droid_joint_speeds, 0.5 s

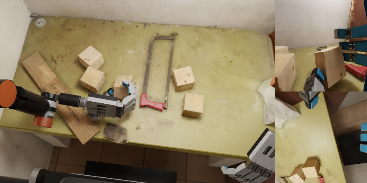R joints 19 85 73 67 -158 -98 -18, 272 -482 152, 55 0 -84, 48 -82 32, 141, tips -102 -34 150, -164 -200 127, -135 -219 125, -105 -236 123. L joints -5 91 79 -88 -89 -74 69, 472 77 67, 96 -11 -27, 2 -90 44, 51, tips -100 56 141, -110 132 141, -81 145 139, -41 137 124. Camera 62 -55 1167, 35 4 -93, 12 -99 0

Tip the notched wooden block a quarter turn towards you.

[0.00, 0.00, 0.00, 0.00, 0.00, 0.00, 0.00, 0.00, 0.000, 0.000, 0.000, 0.000, 0.000, 0.000, 0.000, 0.000, 0.000, 0.000, 0.000, 0.000, 0.01, 0.00, 0.00, 0.00, 0.00, 0.00, 0.01, 0.41, -0.003, -0.006, 0.003, -0.026, 0.041, 0.005, -0.024, 0.041, 0.007, -0.041, 0.077, 0.030]
